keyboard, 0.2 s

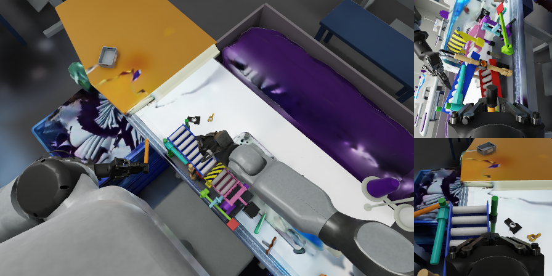R -38 926 341, -49 72 49, 70 0 71, 3. L -224 955 238, 87 45 19, -34 84 -42, 20. Camera 1086, 0 94 34, 100 0 0

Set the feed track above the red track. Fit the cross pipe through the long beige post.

R> x3 L> d2 r2 s36 i6 e10 l6 x20
